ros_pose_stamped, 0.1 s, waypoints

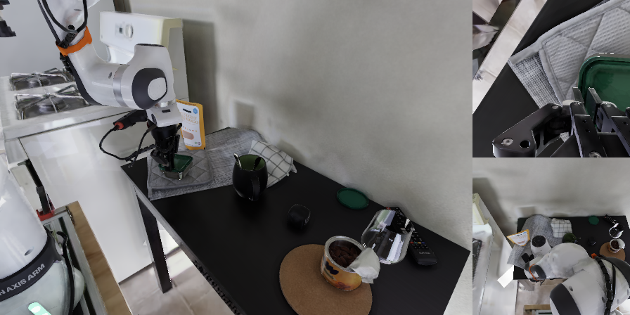R 366 200 66, -1 0 -100, 82 57 -1, 13. Camera 112 -426 507, 54 65 -54, 77 -64 0
pose: {position: {x: 0.3660, y: 0.2003, z: 0.0661}, orientation: {x: -0.462, y: -0.887, z: 0.002, w: 0.004}}
gripper: {position: 0.0126}

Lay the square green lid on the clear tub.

pose: {position: {x: 0.3647, y: 0.2003, z: 0.0657}, orientation: {x: -0.467, y: -0.884, z: 0.000, w: 0.003}}
gripper: {position: 0.0309}
